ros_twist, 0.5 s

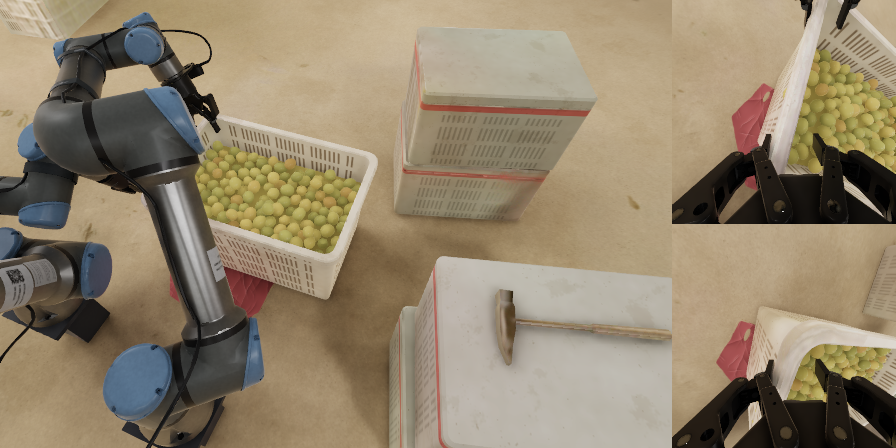R 563 210 277, -1 -47 -88, 50 -77 40, 57. L 344 155 282, 51 -11 -86, 50 -77 40, 57. Camera 42 -585 1073, 48 32 -82, 56 -83 0

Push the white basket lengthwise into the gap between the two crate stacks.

right_twist: {linear: {x: 0.001, y: 0.002, z: 0.005}, angular: {x: 0.00, y: -0.01, z: -0.01}}
right_gripper: {position: 0.056}
left_twist: {linear: {x: -0.001, y: 0.006, z: -0.004}, angular: {x: -0.01, y: -0.01, z: 0.00}}
left_gripper: {position: 0.056}
